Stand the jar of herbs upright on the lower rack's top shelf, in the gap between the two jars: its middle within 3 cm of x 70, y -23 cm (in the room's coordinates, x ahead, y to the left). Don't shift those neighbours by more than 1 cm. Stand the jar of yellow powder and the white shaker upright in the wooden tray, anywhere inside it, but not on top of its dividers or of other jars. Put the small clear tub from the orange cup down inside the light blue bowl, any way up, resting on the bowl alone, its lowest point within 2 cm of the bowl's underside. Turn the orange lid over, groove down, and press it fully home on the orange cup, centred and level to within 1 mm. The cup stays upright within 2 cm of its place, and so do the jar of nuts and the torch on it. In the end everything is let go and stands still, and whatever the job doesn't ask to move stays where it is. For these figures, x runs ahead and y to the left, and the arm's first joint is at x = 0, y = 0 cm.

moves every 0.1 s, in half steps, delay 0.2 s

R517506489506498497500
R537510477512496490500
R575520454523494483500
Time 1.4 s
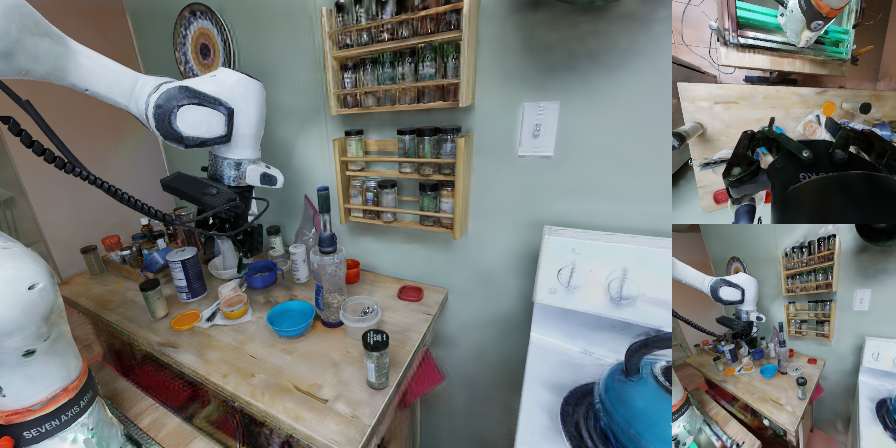C521 R440574394472596499416476549088e371470322

R602528432533492477500
R624534412541490470500
R633536404548488465500
R633534404549486463500
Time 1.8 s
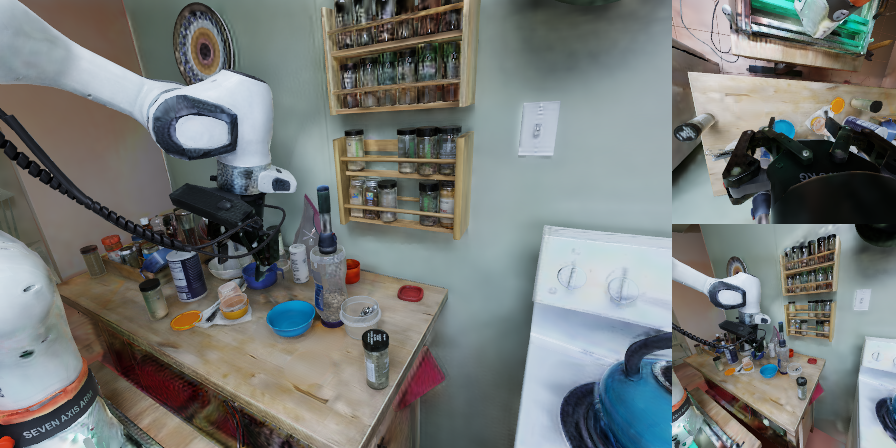C521 R451577389479597509413477545088e371470320

R629534408547486464500
R619530418543486466500
R613528433539488469500
R606526446535488473500
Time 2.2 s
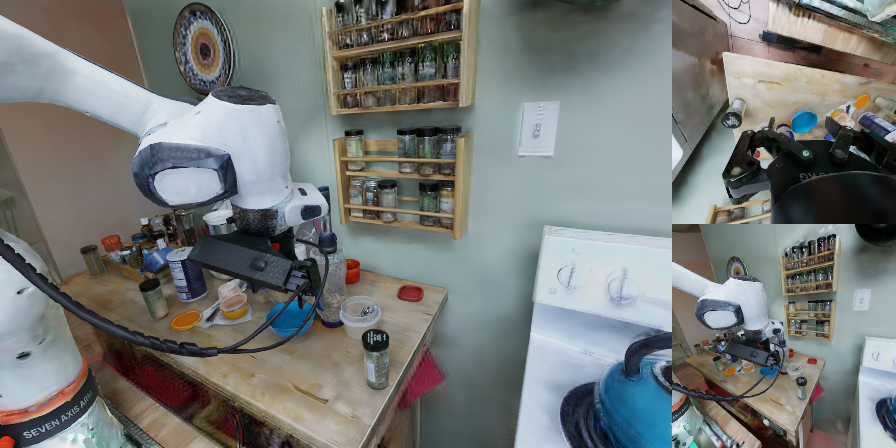C521 R472582373495595532408483535088e372472315

R606522450531490476500
R605520452528490477500
R604520454528492477500
R600528465528492477500
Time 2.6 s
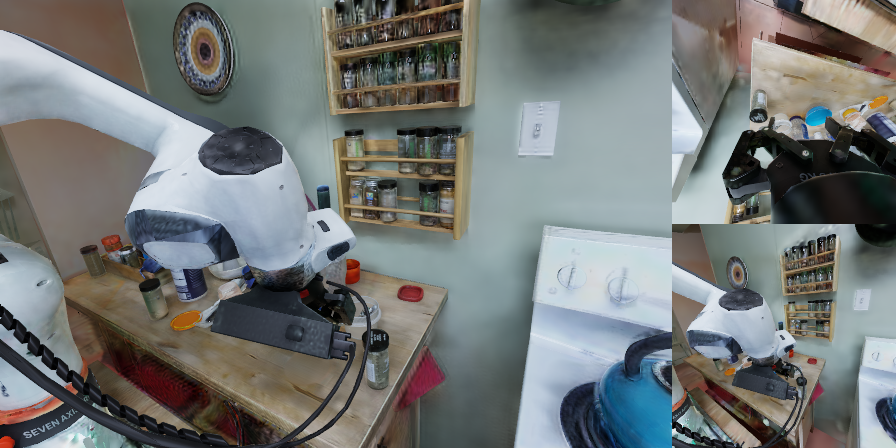C521 R486587363504587549404489528088e380475308

R598534478533492477500
R587550511537494477500
R579566538543496480500
R560564557541498483500
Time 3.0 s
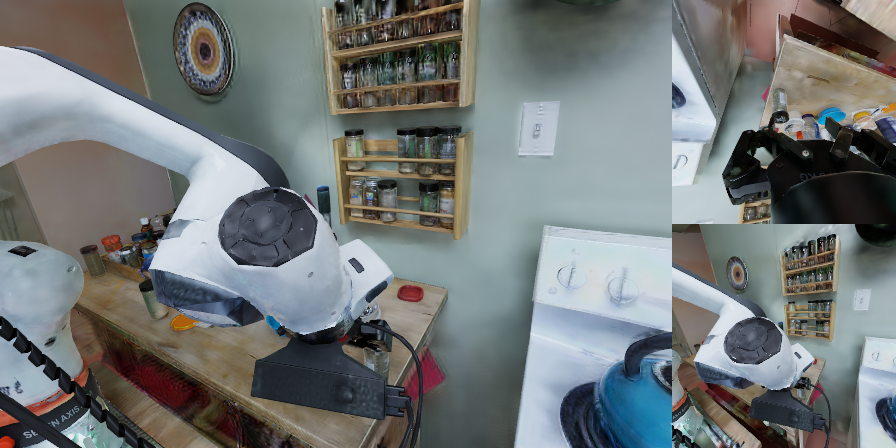C521 R497592356510581558403495523088e389479302

R546558566536498488500
R534532550528500490500
R530512529518502492500
R527500510511502492500
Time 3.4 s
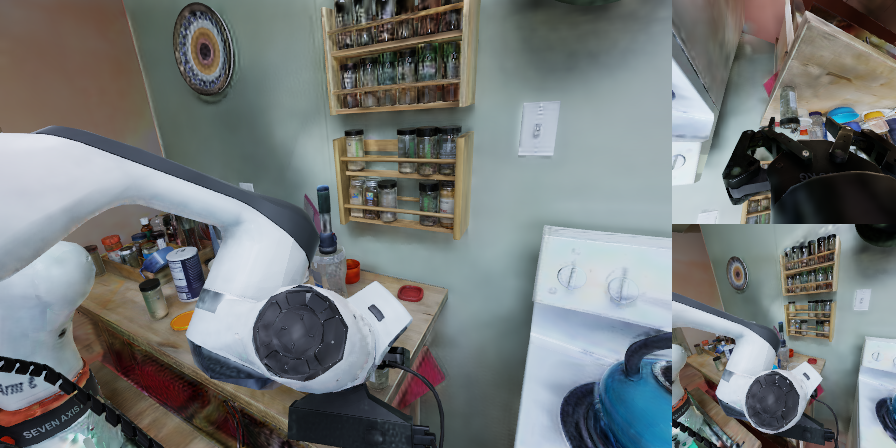C521 R504603361514571570402498521088e401492290

R525496500506502494500
R522498496505502496500
R520498497503500495500
R516500500
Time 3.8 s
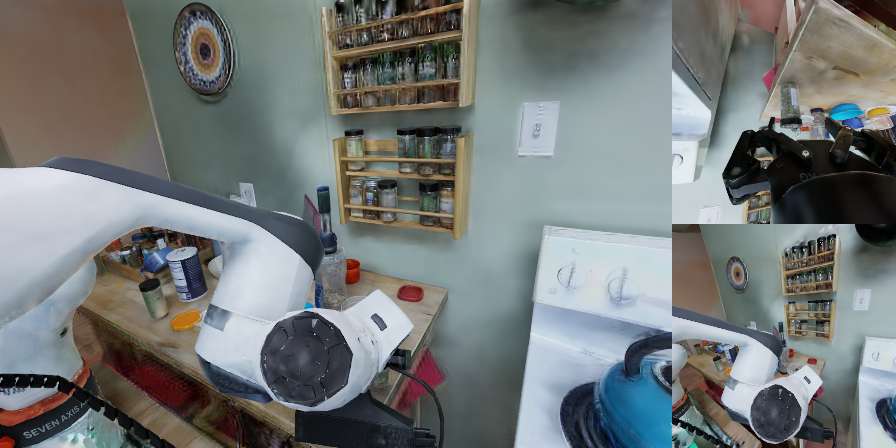C521 R505605365515566574402498521088e403497285

R512500502
R507500504
hold
hold
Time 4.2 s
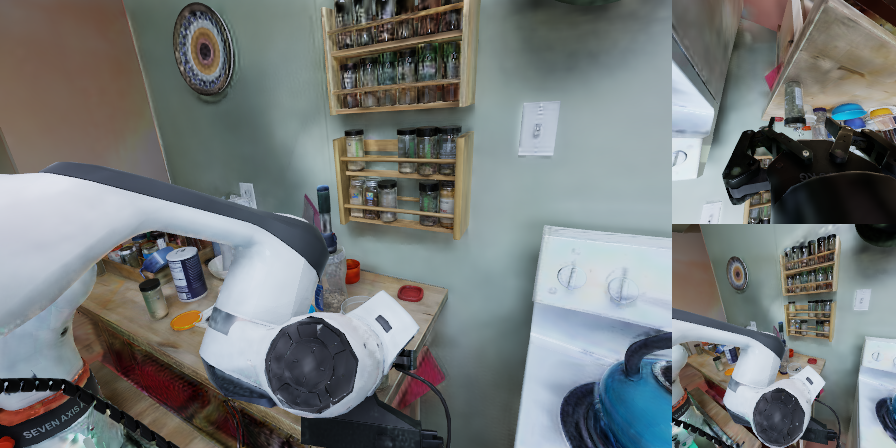C521 R507604365516565575402500521088e404498285

hold
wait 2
R500514509
R503526520
R506538531
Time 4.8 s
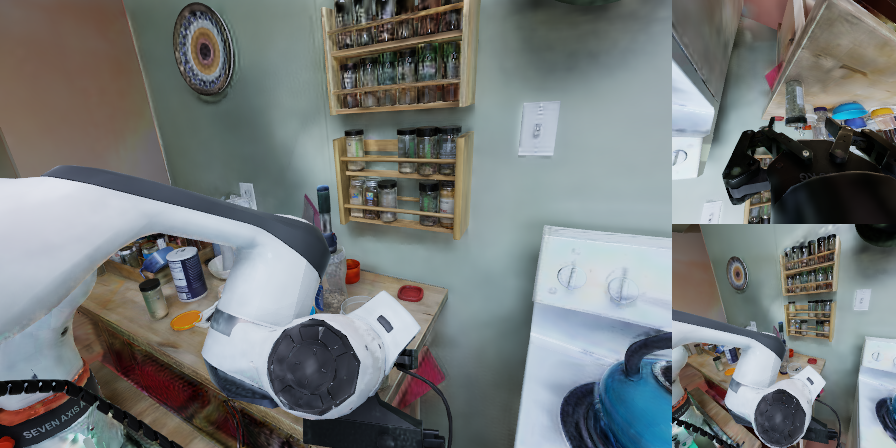C521 R508604365516564575402500521088e405499284

R508546540
R510548541
R512548541
R512544536503500499478
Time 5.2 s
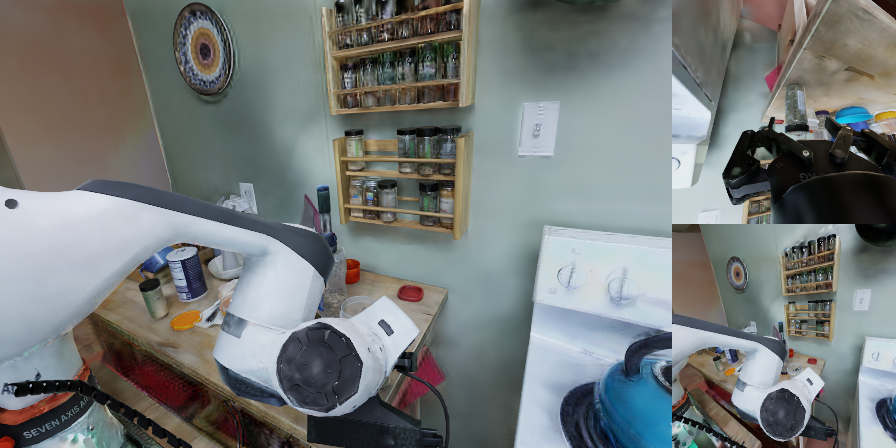C521 R508610369516565574402500521088e410501285

R514540533503500499478
R511526522503500499481
R510512512501500498491
R508502502
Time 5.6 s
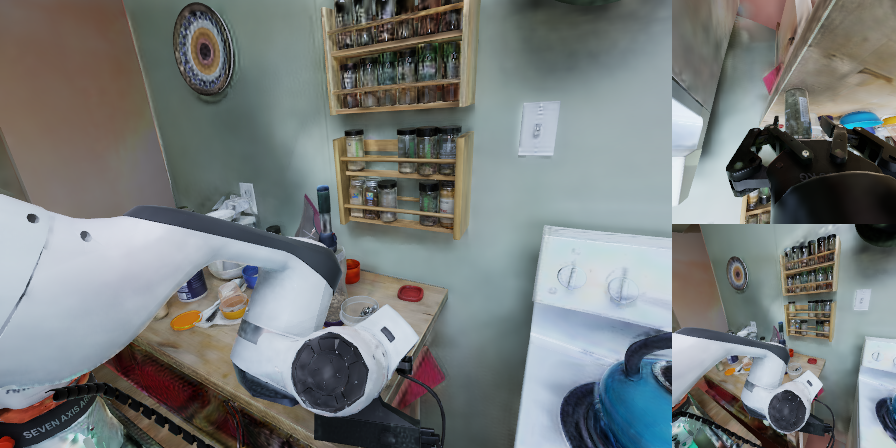C521 R509617375515565575402499521071e416505285

R506498497
R505498496
R504500497
R504500497499500497460
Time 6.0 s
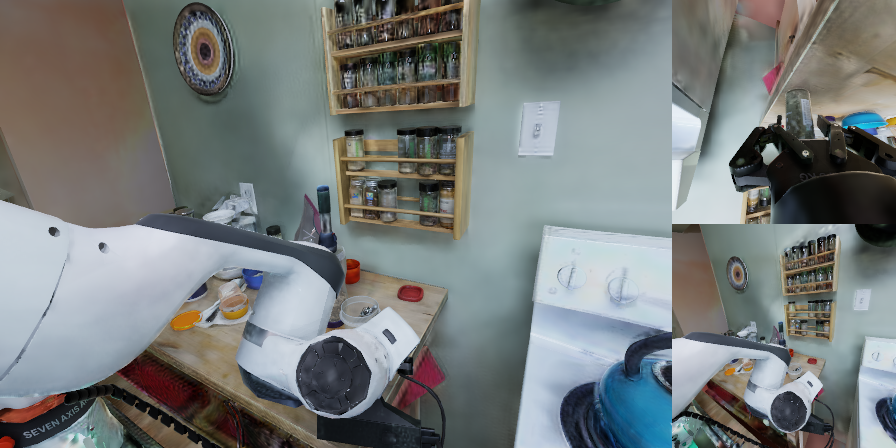C521 R510618377516564575402499521066e418507285

R503500499501500498460
R500500500500500500460
R500500500500500500460
R498500499500500500460
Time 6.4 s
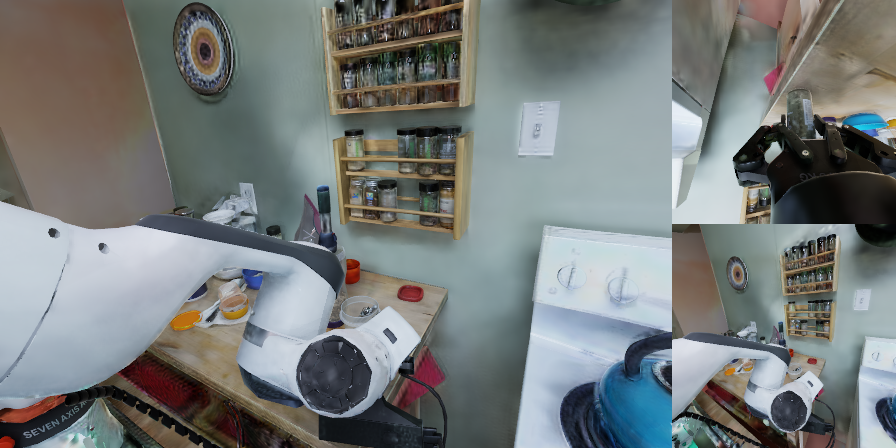C521 R511618376516564575402500521050e418507285

R498500499500500500460
R499478497502502501460
R498454495
R496414491
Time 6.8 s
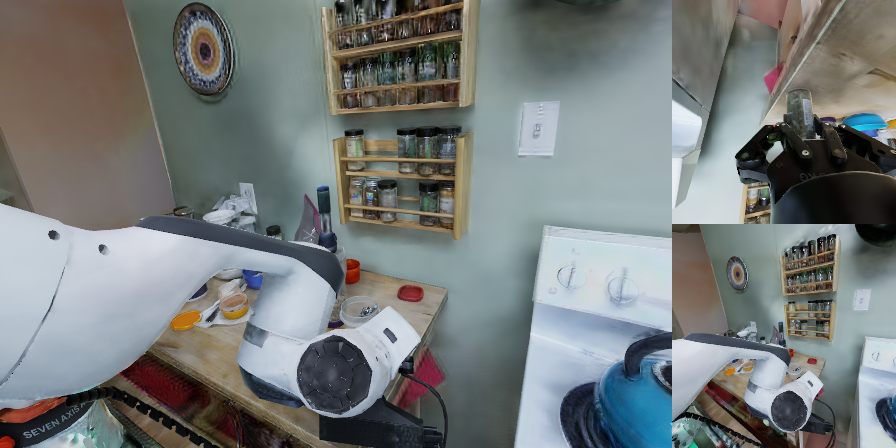C521 R511618376516564575402501521046e418507285

R492378489
R482358491
R472356489496498507490
R465356502498496508490
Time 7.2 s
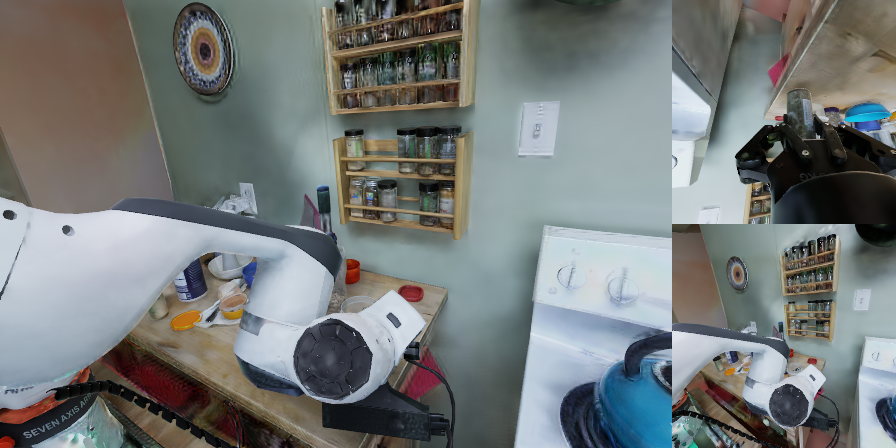C521 R514607375519562576403503523046e413505284

R463356514502496508490
R464348537512498507490
R466340555520498506490
R468334569527498505490
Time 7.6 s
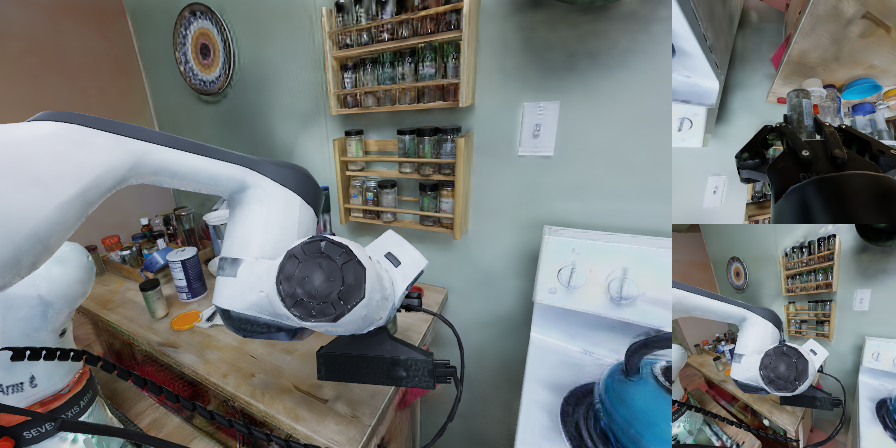C521 R514583374520560578403504522046e401497285

R470328577532498504490
R471326589537498504490
R474326595540496501490
R476344608540496501490
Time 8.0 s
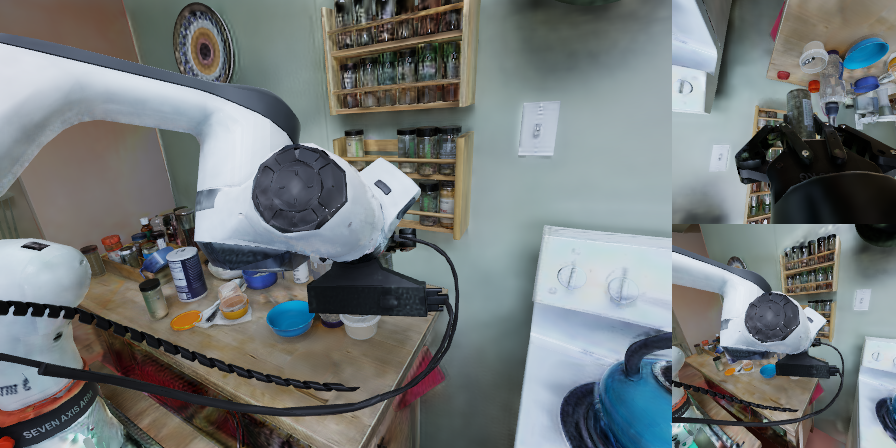C521 R514559382523551583403504524046e394495284

R482360618541496499490
R487386634541496499490
R490406646541496499490
R489424655541496499490
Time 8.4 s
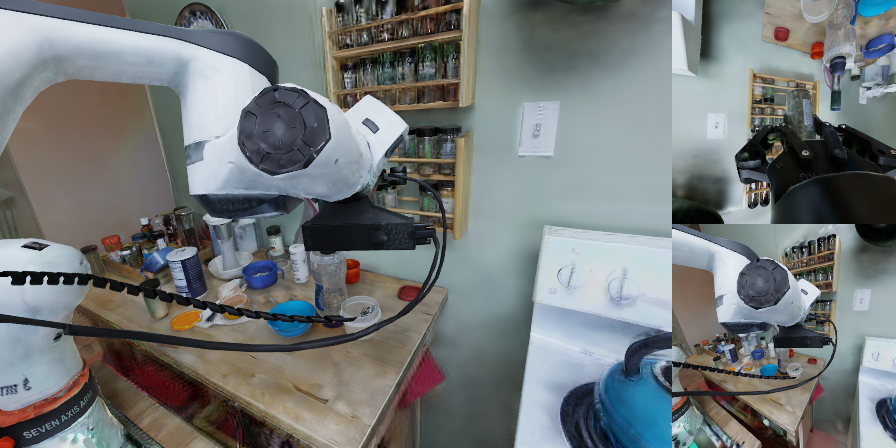C521 R513538392524537590403504525046e393499281

R489436660541496499490
R489446660540494497490
R488454657540494497490
R492462634536494497490
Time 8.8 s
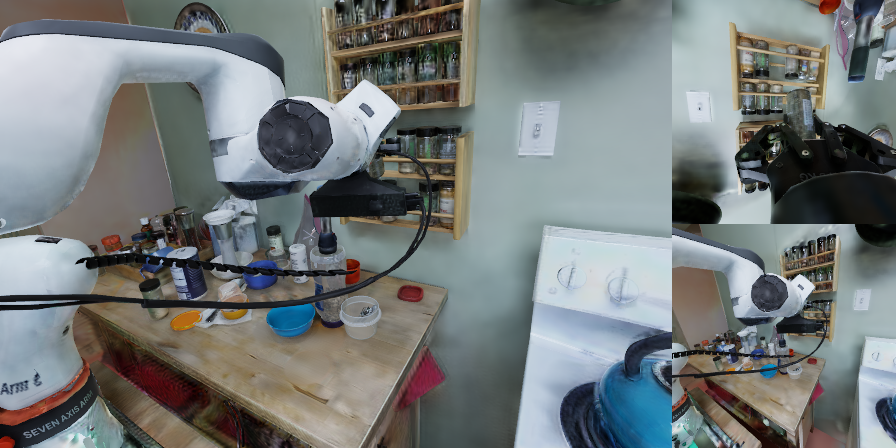C521 R515525415527518595404502527046e410508281

R491468613531494496490
R491476572523494499490
R489482542514494499490
R487484520507494499490
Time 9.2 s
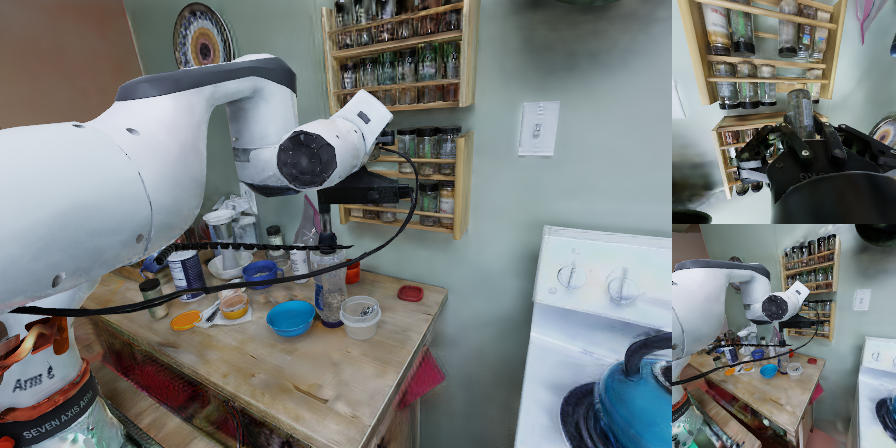C521 R516520433527503596404501527046e428521285

R484486512504494497490
R481490515501494498490
R477492517499494497490
R476492519501494498490
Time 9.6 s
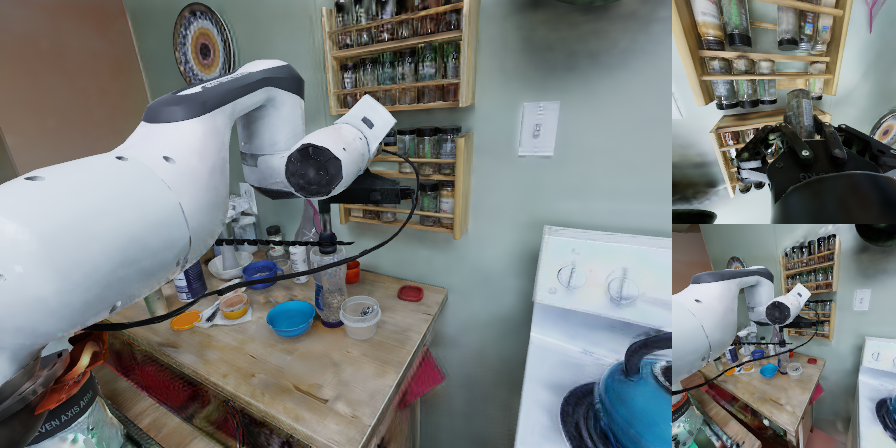C521 R517519435527499596404499527046e432526286

R477492517500494500490
R483494511
R491496504
hold
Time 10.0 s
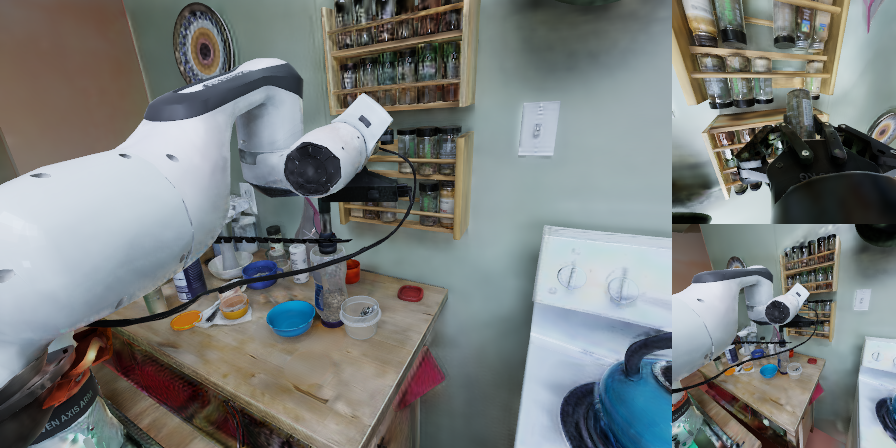C521 R515519437525498597403499525046e433526286

hold
R499502497
R502502496
R502502496
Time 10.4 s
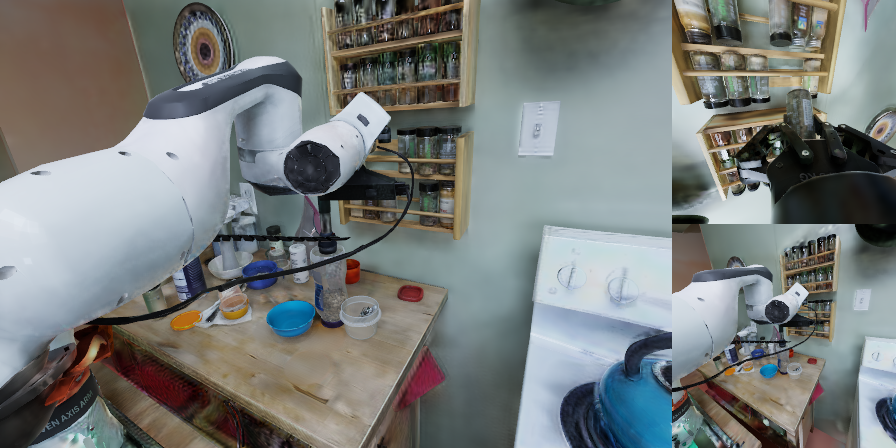C521 R514518437524498597403499524046e434526287

R512502516
R521500536
R534500559
R544500578
R552508585
R556514582
R553524567496506500490
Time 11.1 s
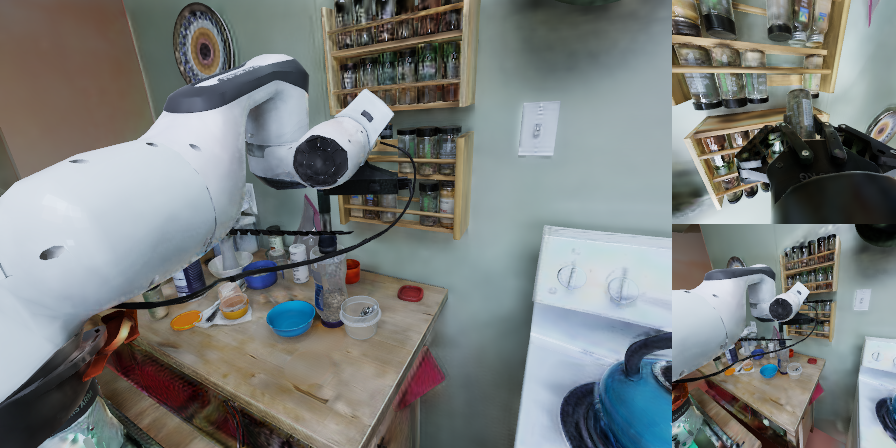C521 R516517444522497597403499522046e438525291

R547530552496506500490
R540538540494506499490
R537540533494508499490
R535544532492508498490
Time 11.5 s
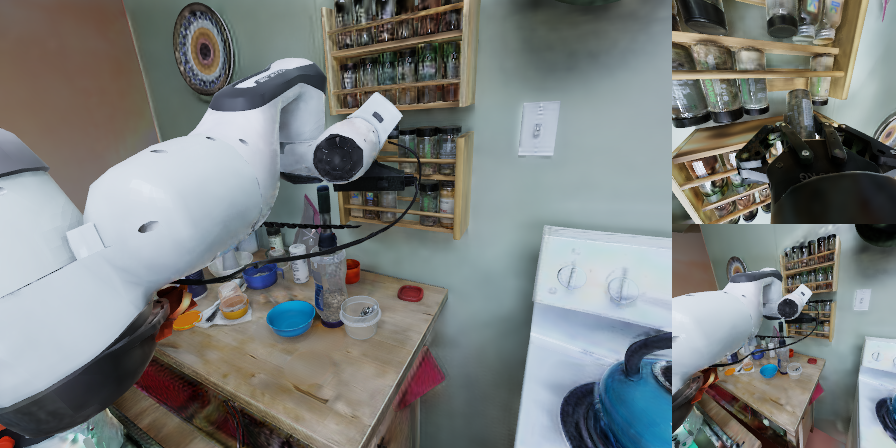C521 R520519453521498598402498521046e445526299

R531544535490508497490
R528536533481508501490
R522530530471508503490
R520520527462510507490
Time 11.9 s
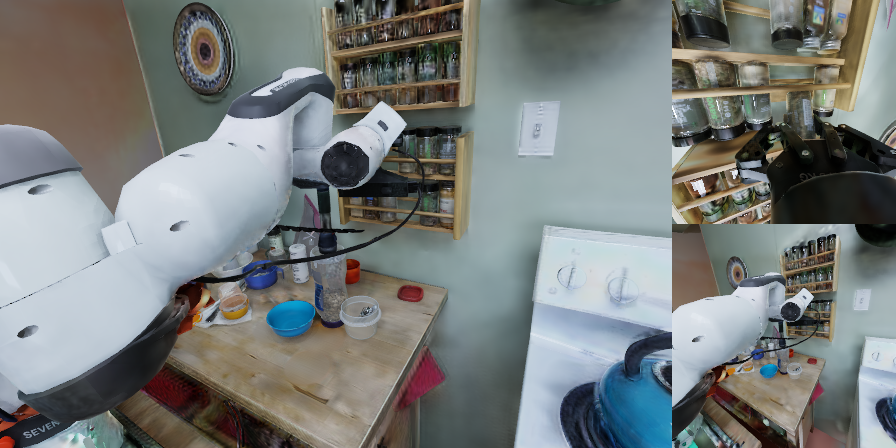C521 R522523456522500598402498522046e447526302

R515514522457512509490
R514512521453516511490
R514512516451520510490
R514514512453524511490
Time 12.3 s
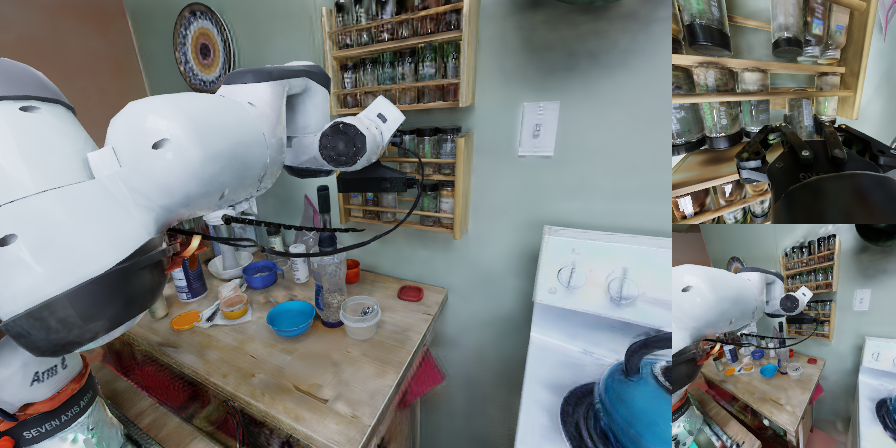C521 R523526460523513596403498524046e444512309

R517512507453526511490
R521512502455528512490
R526510498457530513490
R527506496458530511490
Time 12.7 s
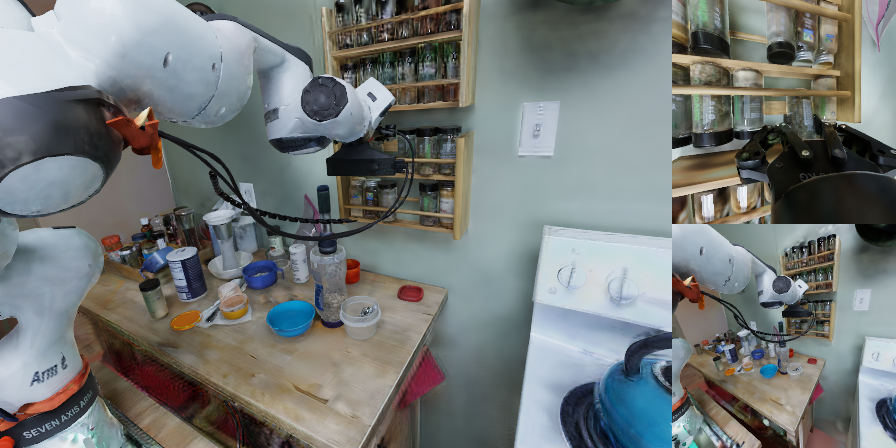C521 R521527463528530591405498530046e435492319

R530500495459532512490
R530498498462532511490
R530498498466532509490
R529500497472528505490
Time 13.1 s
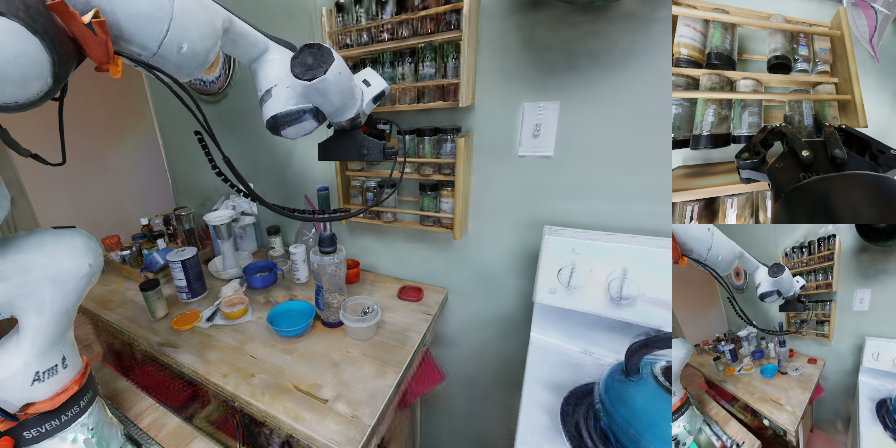C521 R521530464533551579408497540046e419476338

R527500496480524503490
R523506494488516501490
R523512494496510500490
R522508493498506499490
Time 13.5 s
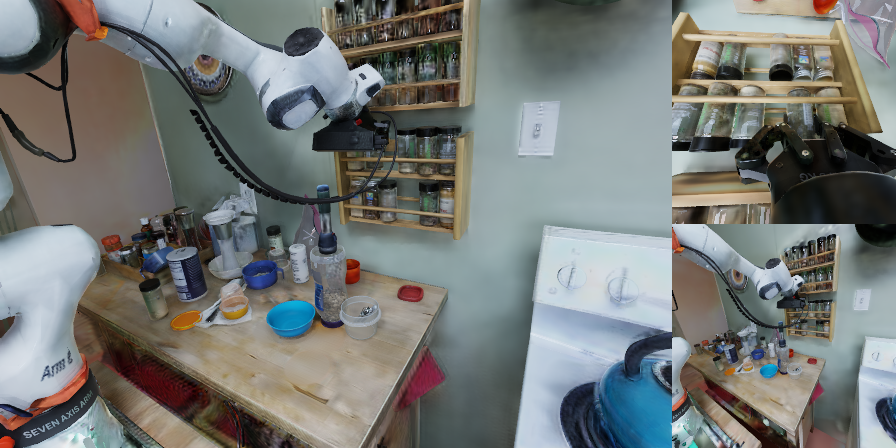C521 R522533466538563567413499550046e410471353

R522504493
R519500499
R516498500
R515496501
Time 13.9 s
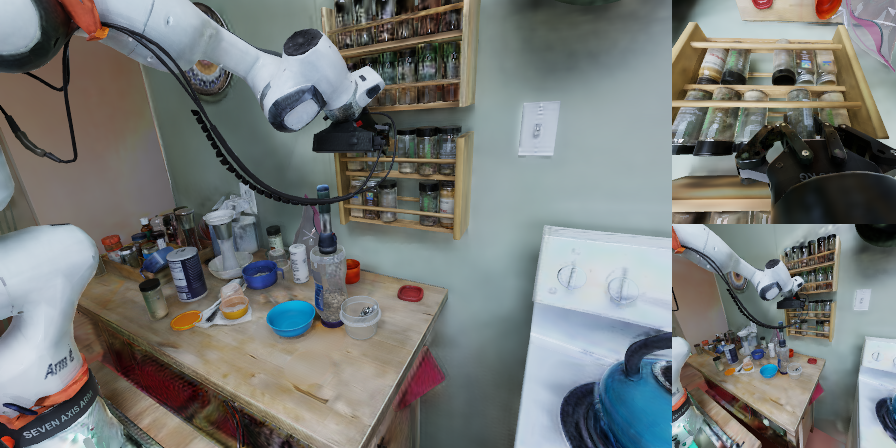C521 R523535465539565565414500552046e409471354

R515496501
R515496501
R512496502
R510496503
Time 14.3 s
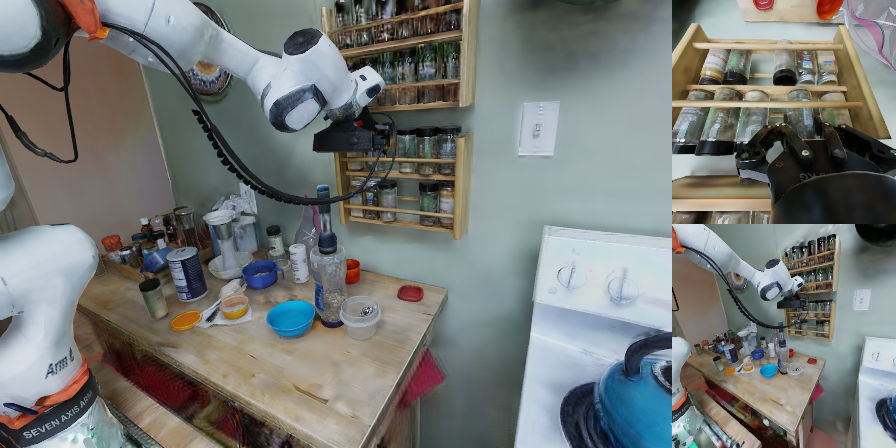C521 R524535464540566564415500552046e410471354

R507496504
R503496504
R501496503
R499496502
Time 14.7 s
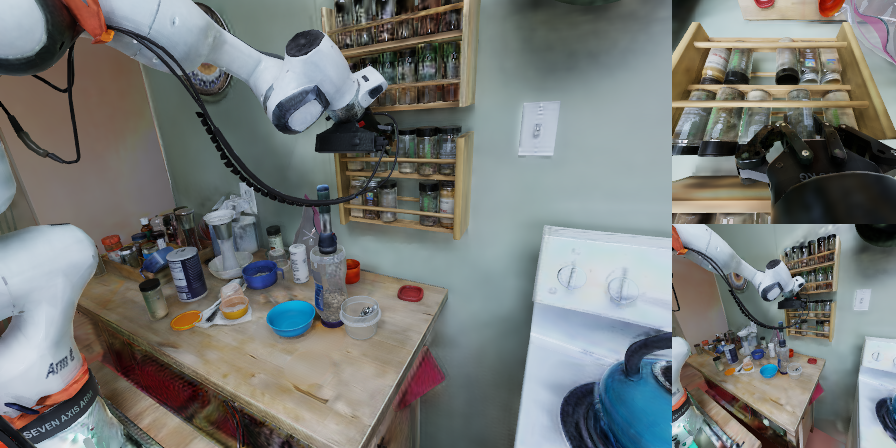C521 R525535464540565565415500553046e411471354

R499496502
hold
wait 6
R499500497500502500514
R499500497500502500514
